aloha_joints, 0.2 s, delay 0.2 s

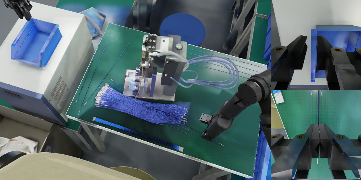R joints -45 76 50 -92 46 118 -31, 370 -214 51, -7 4 -100, 98 -20 -7, 1. L joints -161 -67 125 -42 -42 104 -4, 561 579 199, 0 0 -100, 1 -100 0, 16. Camera 69 -40 938, 40 13 -91, 32 -95 0
[-2.815, -1.169, 2.188, -0.726, -0.737, 1.817, -0.069, 0.21, -0.783, 1.322, 0.870, -1.599, 0.811, 2.053, -0.542, 0.01]

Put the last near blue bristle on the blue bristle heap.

[-2.808, -1.167, 2.189, -0.732, -0.735, 1.816, -0.070, 0.23, -0.621, 1.648, 0.548, -1.400, 0.627, 1.854, -0.444, 0.00]
